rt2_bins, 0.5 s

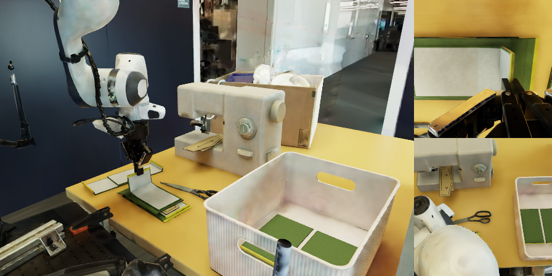R 493 221 79, 0 0 -100, -10 100 0, 6. Camera 73 -566 493, 63 70 -33, 75 -66 0

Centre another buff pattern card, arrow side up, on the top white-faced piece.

0 148 143 156 128 116 131 41
